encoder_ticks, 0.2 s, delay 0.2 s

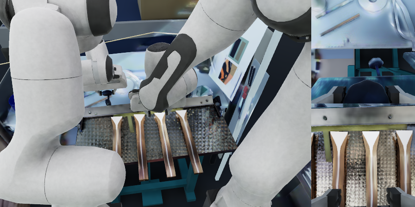R joints 30 -1 4 -158 0 156 79, 329 -14 141, 0 0 -100, -1 -100 0, 57. L joints -10 29 6 -127 -9 162 49, 562 196 65, 9 -1 -100, 0 -100 1, 48. Camera -230 71 744, 71 -10 -70, -14 -99 0
2384,2033,2090,255,2047,3826,2944,57,1933,2383,2112,604,1940,3886,2602,48

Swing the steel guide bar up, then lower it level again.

2384,2033,2090,255,2047,3826,2944,58,1931,2506,2128,784,1949,3687,2593,45
